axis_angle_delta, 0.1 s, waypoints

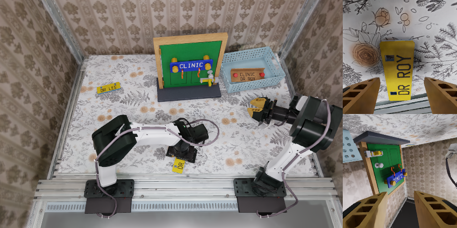R 309 -295 144, 45 88 -18, -88 47 12, 38. L 129 5 27, 0 -3 -100, -27 -96 3, 66. Camera -181 22 950, 49 3 -87, 0 -100 -3

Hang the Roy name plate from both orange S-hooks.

right position: 0.0 0.0 0.0; rotation: 0.43 0.74 -0.52 0.5; gripper: 3.8
left position: -0.4 0.6 -1.4; rotation: 0.97 0.19 0.13 1.6; gripper: 6.7
